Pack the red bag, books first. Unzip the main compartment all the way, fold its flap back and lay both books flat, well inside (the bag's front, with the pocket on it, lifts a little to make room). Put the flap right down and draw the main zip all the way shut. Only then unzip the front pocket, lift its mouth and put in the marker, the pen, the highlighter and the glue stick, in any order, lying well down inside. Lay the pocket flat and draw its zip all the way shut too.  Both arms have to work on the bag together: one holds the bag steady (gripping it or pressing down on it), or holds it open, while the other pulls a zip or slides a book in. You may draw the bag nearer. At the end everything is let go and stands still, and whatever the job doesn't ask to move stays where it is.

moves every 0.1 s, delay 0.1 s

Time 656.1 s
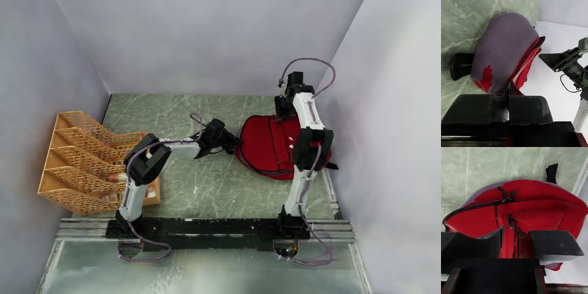C559 R575708419495591542600501509026 L531717392569549554537413532000

R497516507 L495536498497498509500
R497517507 L495535498497498509500
R497517506 L495535498497498509500
R497516504 L495535498497498509500
R497514503 L495536498497498509500
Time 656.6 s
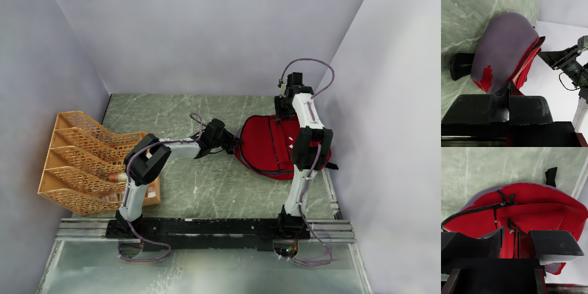C559 R576710420495590543600501509026 L531717392569549554537413532000

R497511503 L495536498497498509500
R497511502 L495535498497498509500
R497510502 L495535498497498509500
R497506501 L495536498497498509500
R497501501 L495535498497498509500
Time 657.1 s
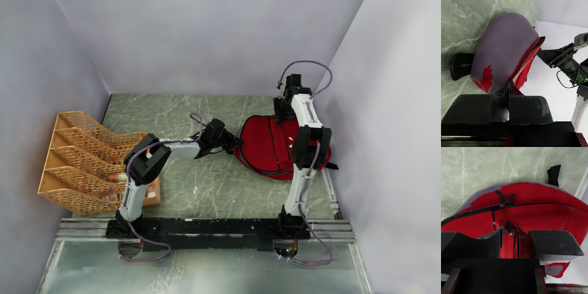C559 R575713421495591541600501509026 L531717392569549554537413532000

R498498501 L495535498497498509500
R499498500 L495535498497498509500
R500498500 L495536498497498509500
R500498500 L495535498497498509500
L495535498497498509500
L495535498497498509500
L495536498497498509500
L495536498497498509500
L495535498497498509500
L495535498497498509500
L495535498497498509500
L495535498497498509500
L495536498497498509500
L495536498497498509500
L495536498497498509500
L495535498497498509500
L495535498497498509500
R500499500500500500474 L495535498497498509500
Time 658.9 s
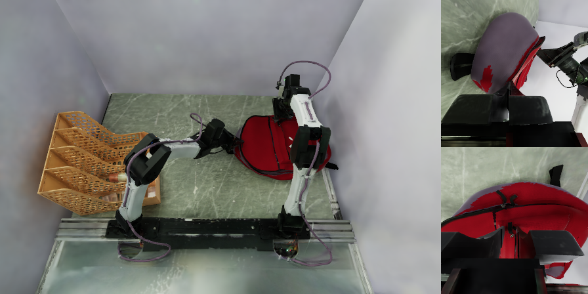C559 R575714421495591541600501509021 L531717392569549554537413532000

R500498500500500500474 L495535498497498509500
R500499500500500500484 L495535498497498509500
R500499500500499500493 L495535498497498509500
R500499500500499500493 L495535498497498509500
R500499500500499500493 L495535498497498509500
L495535498497498509500
L495536498497498509500
L495535498497498509500
L495535498497498509500
L495535498497498509500
L495535498497498509500
L495536498497498509500
L495535498497498509500
R501499493505500500493 L495535498497498509500
R501498487510500501493 L495536498497498509500
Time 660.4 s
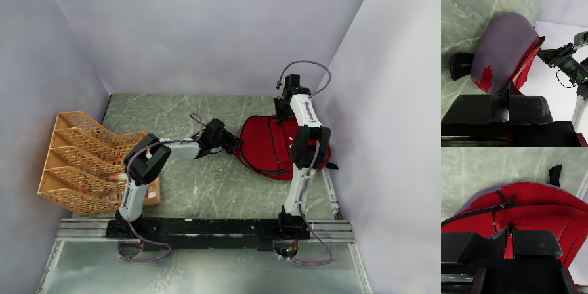C559 R575714421496591541600500509009 L531717392569549554537413532000

R502499480513500501493 L495535498497498509500
R502498476513500502493 L495535498497498509500
R501498478512500503493 L495536498497498509500
R501498478511500503493 L495535498497498509500
R501499477508499503493 L495535498497498509500
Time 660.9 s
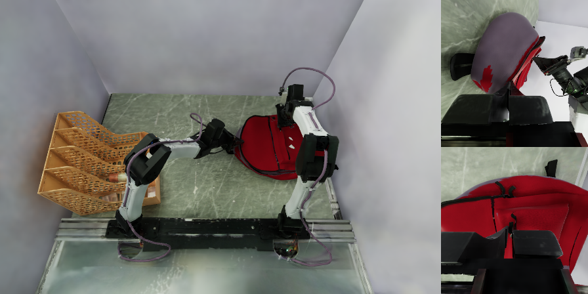C559 R576713411496583555600499508009 L531717392569549554537413532000

R500500475505499502493 L495535498497498509500
R500501474503499502493 L495535498497498509500
R500501473 L495535498497498509500
R500502471 L495535498497498509500
R500502470 L495535498497498509500
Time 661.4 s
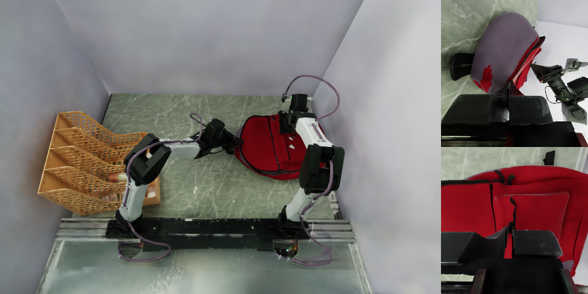C559 R577713404497581558600498508009 L531717392569549554537413532000

R499501477 L495535498497498509500
R498501478500499503493 L495535498497498509500
R498501481500499503493 L495535498497498509500
R498502479500499503493 L495535498497498509500
R497501483500498503493 L495535498497498509500
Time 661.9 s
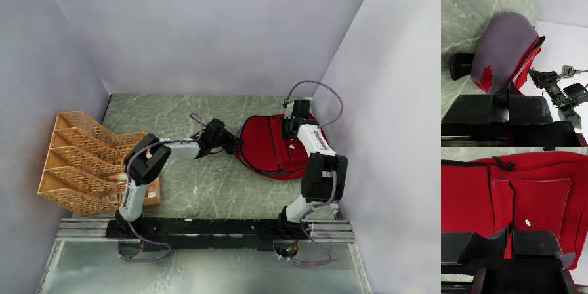C559 R578713397497582558600498508009 L531717392569549554537413532000

R497501485500498503493 L495535498497498509500
R496501486500498503493 L495535498497498509500
R497501485500499503493 L495535498497498509500
R497501484500499503493 L495535498497498509500
R497501484500499503493 L495535498497498509500
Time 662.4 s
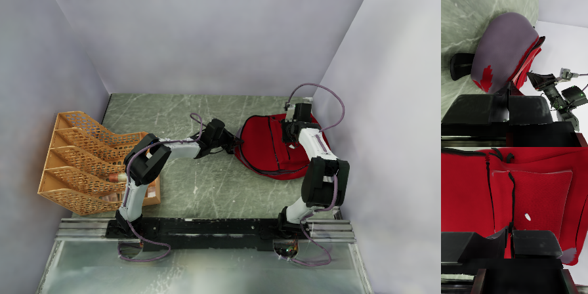C559 R578713394497582558600498508009 L531717392569549554537413532000

R496501486500499503493 L495535498497498509500
R496501489500499503493 L495535498497498509500
R495501491500499503493 L495535498497498509500
R495501492500499503493 L495535498497498509500
R495501492500499503493 L495535498497498509500
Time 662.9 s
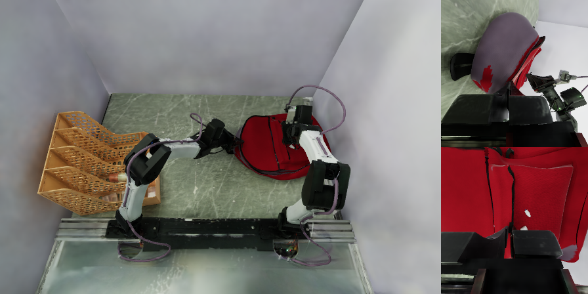C559 R579713392498582558600497508009 L531717392569549554537413532000

R495501493500499503493 L495535498497498509500
R495501493500499504493 L495535498497498509500
R495501494500499503493 L495535498497498509500
R495501497500499503493 L495535498497498509500
R495501499500499503493 L495535498497498509500
R495501500500499503493 L495535498497498509500
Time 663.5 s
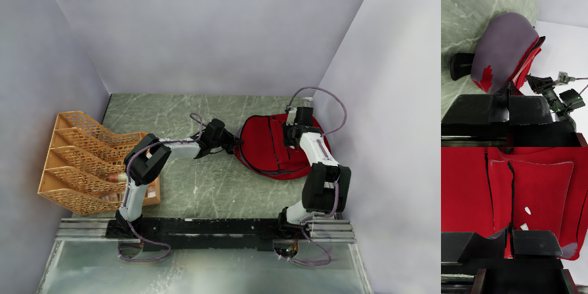C559 R579713390497582558600497508009 L531717392569549554537413532000

R495501500500499503493 L495535498497498509500
R495501500500499503493 L495535498497498509500
R495501500 L495535498497498509500
R495501500 L495535498497498509500
R495501500 L495535498497498509500
R495501500 L495535498497498509500
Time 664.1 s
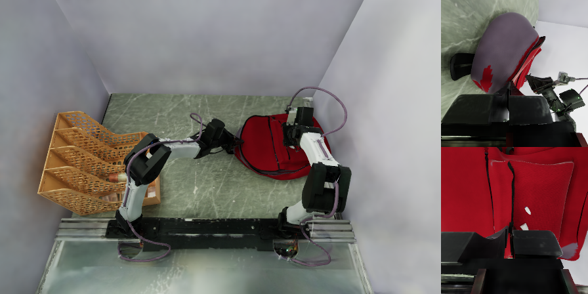C559 R579713390497581558600498508009 L531717392569549554537413532000

R497501497 L495535498497498509500
R499501495 L495535498497498509500
R500501492 L495535498497498509500
R500501493 L495535498497498509500
R501502491 L495535498497498509500
R501502490 L495535498497498509500
R502502488 L495535498497498509500
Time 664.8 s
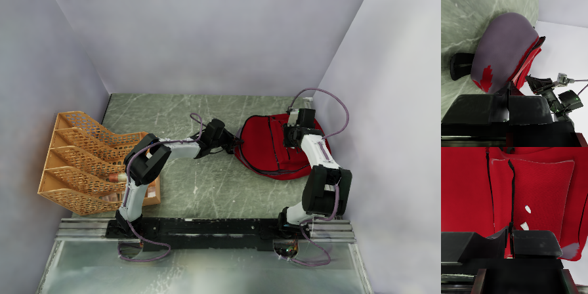C559 R579713388495580559600500509008 L531717392569549554537413532000

R502502487 L495535498497498509500
R502502487 L495535498497498509500
R502502487 L495535498497498509500
R502503489 L495535498497498509500
R502503489 L495535498497498509500
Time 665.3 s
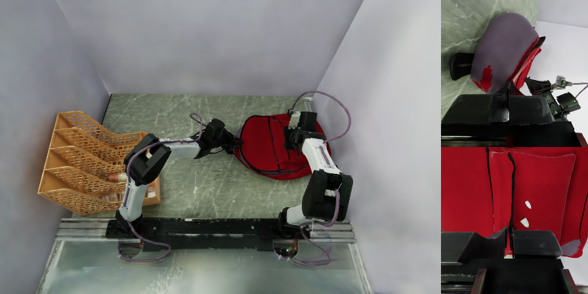C559 R579713385494580560600500509008 L531717392569549554537413532000

R502503488 L495535498497498509500
R502503486 L495535498497498509500
R502503488 L495535498496498509500
R502503488497500499493 L495535497496498509500
R503503488497500499493 L495535497497498508500
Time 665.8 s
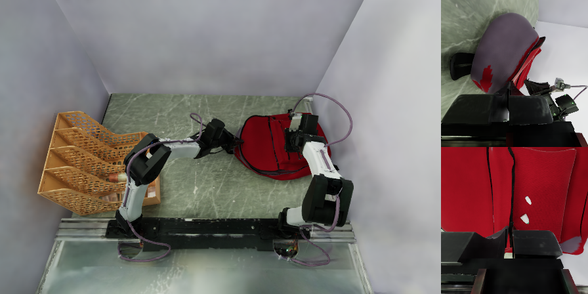C559 R579713383494580560600500509008 L531717392569549554537413532000

R503503485497500499493 L495535497497499508500
R503503487497500499493 L495535497496499509500
R503503487496500499493 L495535497496498509500
R503503487496500499493 L495535497496498509500
R503503485497500499493 L496535497496499509500
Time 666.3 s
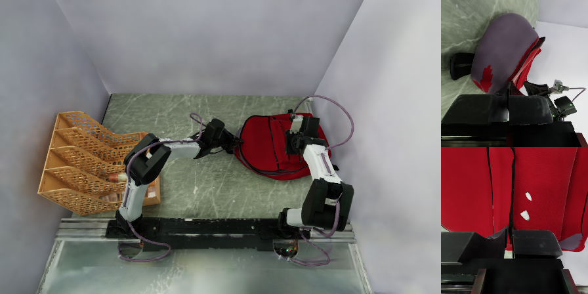C559 R579713380494580560600501509008 L531717392569549554537413532000

R503503487497500499493 L496535497496499509500
R503503486497500499493 L495535497496499509500
R504503487496500499493 L496535497496499509500
R504504486497500498493 L496535497496499509500
R504504488496500498493 L496535497496499509500
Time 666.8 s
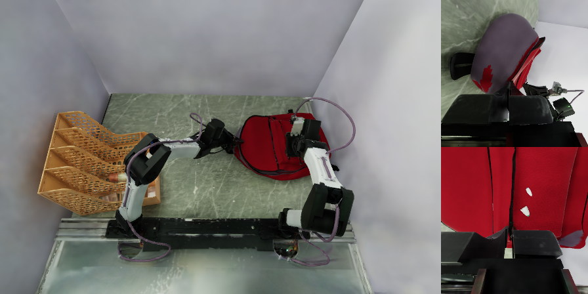C559 R580713377493579560600501509008 L531717392569549554537413532000

R504504487497500498493 L496535497496499509500
R504504487496500498493 L496535497496499509500
R505504486497501498493 L496535497496499509500
R505504488496501498493 L496535496496499509500
R505504490496501498493 L496535496496499508500
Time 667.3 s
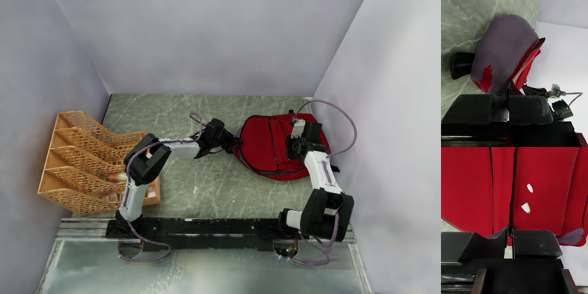C559 R579713375492579561599502510008 L530717393568549554537413532000

R507505491496501498493 L497535496496499508500
R507505492496501497493 L497535496496499508500
R507505492495502497493 L497535496496499508500
R507505492495502497493 L497535496496499508500
R507505493495502497493 L497535495496499508500
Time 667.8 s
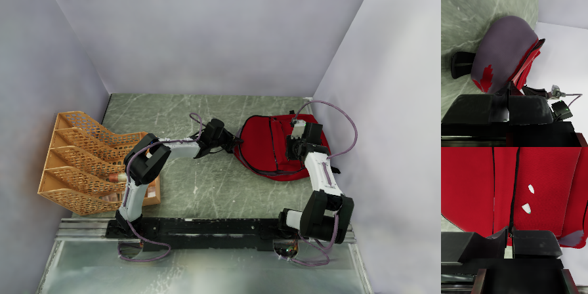C559 R579713374492579561599502511008 L530717393568549554537413532000

R507505493495502497493 L497535496496499508500
R507504494496502497493 L497535495496499508500
R507504494496502497493 L497535495496499508500
R506504494496502497493 L497535495496499508500
R505504494496502497493 L497535496496499508500
R500500500500500500493 L497535496496499509500
R500500500 L497535496497499509500
L497535496497499509500
L497534496497499508500
R500500502500500500514 L496534497497499508500
R500500502500500500514 L496534497497499508500
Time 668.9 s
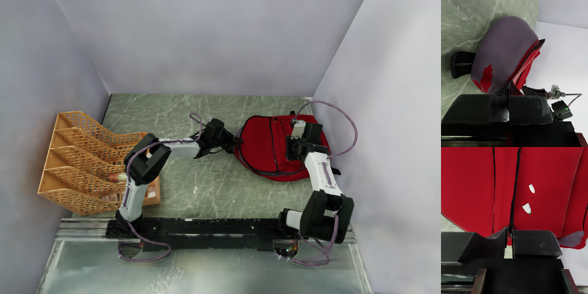C559 R579713374491579560599502511009 L530717393569549554537413532000

R500500502500500500513 L496534496497499508500
R502495512505500499500 L496534496497499508500
R504484512508500498500 L498519496497499508500
R505476506508500498500 L499505497497499509500
R506467501508500498500 L499492496496499509500
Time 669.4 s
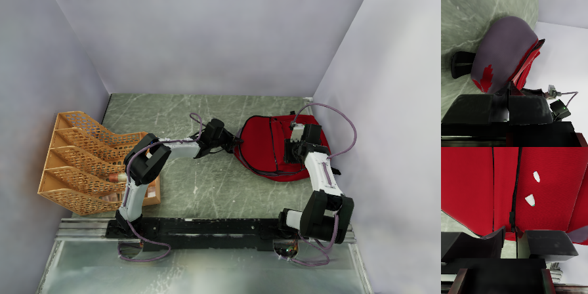C559 R578714368491584554599504510021 L530717393568551553538414534000

R505458497508500498500 L498480497497498508500
R505445500508499499500 L487470489499498506500
R503438500507499499500 L478460481501499504500
R501441500505499499500 L471456475503499501500
R497449497504499500500 L471450476507499498500
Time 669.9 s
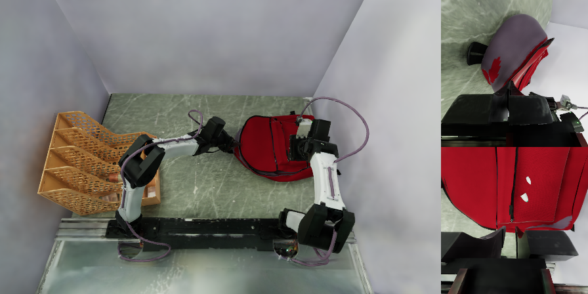C559 R580698367493581558600502509021 L523717385560565547549424543000

R494457494502500500500 L475441482511499493500
R495468495 L487439495513499491500
R493466494501504500517 L487436498514499489515
R488464493499508499517 L486437497514499489515
R484458491498511499512 L479439490513499490513
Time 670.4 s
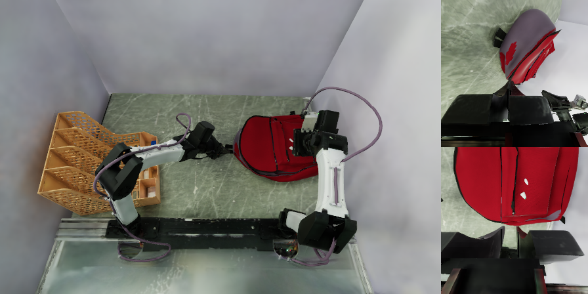C559 R578686363494583555600502507037 L511712374558568545551426544013

R488465495499510499500 L486440495513500490500
R490470493496512500514 L487438495513500489518
R490472490494514500514 L486440494513500490519
R487467490494514499510 L481445488511500491514
R488471492497513499500 L486446491512501491500
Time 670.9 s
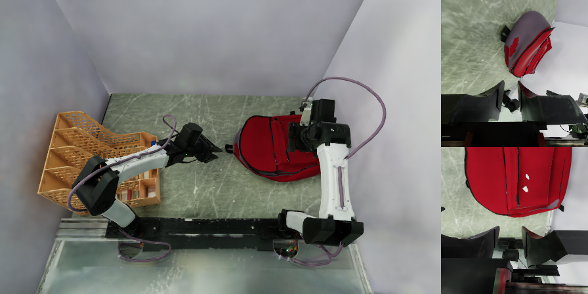C559 R572672358501587550600500497052 L500702366557567547550426544032

R495482495499511499500 L489446494512501490518
R500493498499508500500 L492452496511501490518
R501496503501506500500 L493456496510501491513
R500495508503503500500 L495457497511501491500
R499493510505502500500 L499456499511502490500
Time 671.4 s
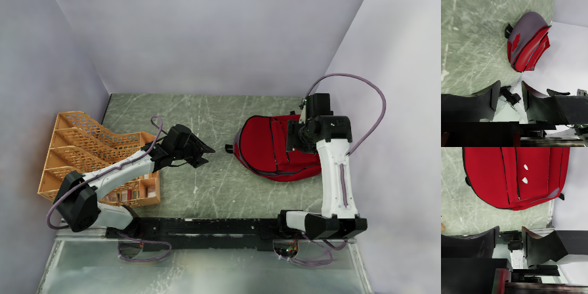C559 R571671355505590544600499490052 L493697361557566548550425544050

R499493511506502500500 L501458501511502490500
R499493511505501500500 L502460503511502490500
R499494510505501500500 L502460504511501490500
R499495509504500500500 L503460503512501490500
R499498507503500500500 L503459504512501490500
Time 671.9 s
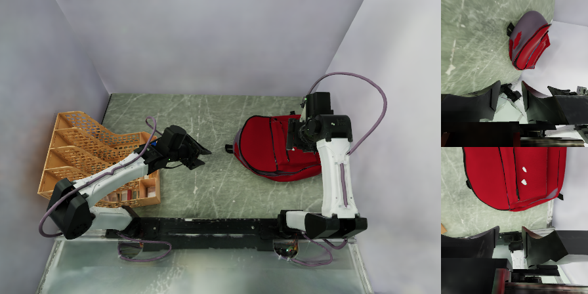C559 R571669357506588547599500488052 L490695358557567548550426544050

R499499504 L505460505512502490500
L506461507512502490500
L508463509512501490500
L509463510512501490500
L510462510512501490500
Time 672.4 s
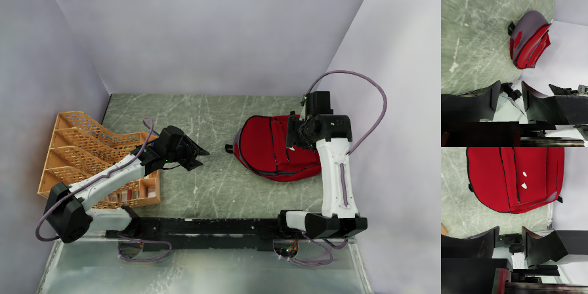C559 R571669358506587549599500488052 L489695358557567547550426544050

L510462510512501490500
L510463510512501490500
L510467510511501491500
L510472511509501492500
L508479510507501494500
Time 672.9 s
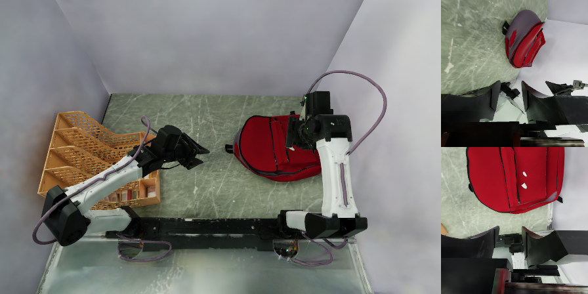C559 R571669358506587549599500488052 L490688358561560551546420538050

L506485507505500495500
L503493505503500498500
L501499502
L500502501
L500503500
